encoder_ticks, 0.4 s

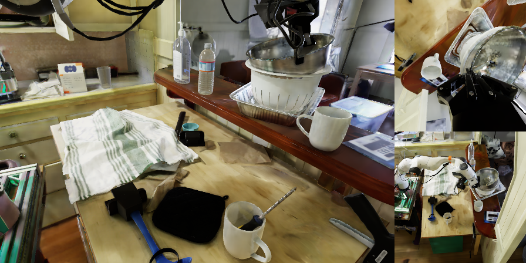R joints -20 36 12 -57 10 116 11, 817 -122 365, 42 19 -89, 35 87 35, 8. Camera 285 -588 467, 40 79 -46, 90 -43 4
1823,2459,2181,1398,2157,3370,2170,8

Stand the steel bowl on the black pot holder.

1825,2460,2179,1469,2157,3298,2187,0
